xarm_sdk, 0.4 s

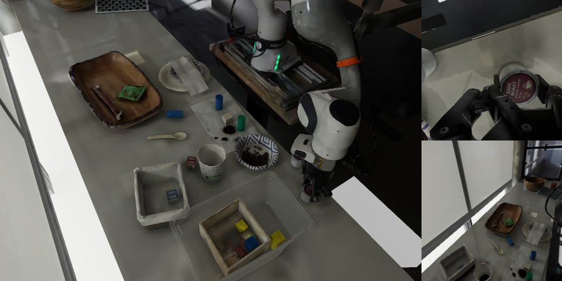R 282 590 33, 0 1 -100, 29 96 1, 49. Camera 805 874 871, -33 -56 -76, -86 51 0
arm.set_servo_cartesian([281.5, 590.3, 32.5, 179.5, 0.0, 162.9])
arm.set_gripper_position(478)

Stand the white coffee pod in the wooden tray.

arm.set_servo_cartesian([286.6, 571.1, 69.8, 180.0, -0.2, 162.9])
arm.set_gripper_position(86)
